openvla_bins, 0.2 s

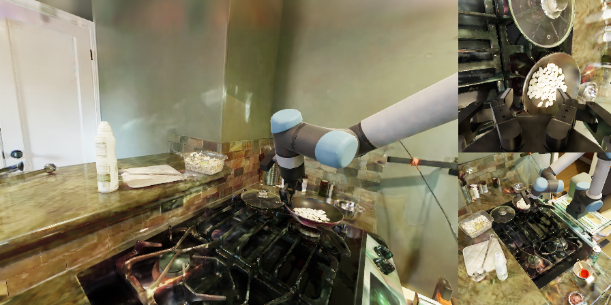R 220 145 622, 27 79 55, 60 -58 55, 66. Camera 414, 7 -98 -19

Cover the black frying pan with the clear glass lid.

125 128 133 124 126 128 197
